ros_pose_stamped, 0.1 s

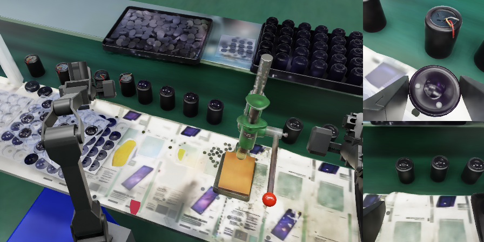R 354 -277 284, 77 1 -64, 1 -100 0, 86. L 465 540 106, 68 37 -63, 48 -88 0, 42. Camera -188 -36 891, 61 21 -77, 32 -95 0
right_pose: {position: {x: 0.3538, y: -0.2773, z: 0.2844}, orientation: {x: -0.906, y: -0.008, z: -0.423, w: 0.002}}
right_gripper: {position: 0.0860}
left_pose: {position: {x: 0.4651, y: 0.5402, z: 0.1059}, orientation: {x: -0.876, y: -0.221, z: -0.415, w: 0.107}}
left_gripper: {position: 0.0418}

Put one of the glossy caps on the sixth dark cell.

right_pose: {position: {x: 0.3538, y: -0.2772, z: 0.2844}, orientation: {x: -0.906, y: -0.007, z: -0.424, w: 0.002}}
left_pose: {position: {x: 0.5186, y: 0.5476, z: 0.1088}, orientation: {x: -0.879, y: -0.208, z: -0.417, w: 0.101}}
left_gripper: {position: 0.0369}
